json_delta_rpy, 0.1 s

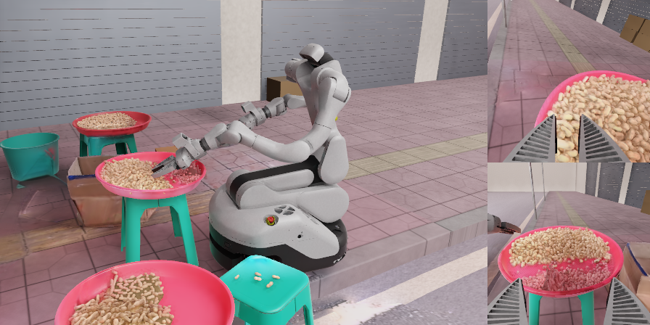R 359 -247 622, 93 3 -35, 4 -100 1, 119. L 737 6 558, 82 -27 -50, -18 -96 22, 32. Camera 956 1752 1231, -32 -88 -34, -94 34 0

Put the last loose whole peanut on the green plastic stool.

{"left": {"position": {"x": -3.3, "y": -14.0, "z": -0.8}, "rotation": {"roll": 2.7, "pitch": 0.7, "yaw": -3.5}, "grip": 0.28}}
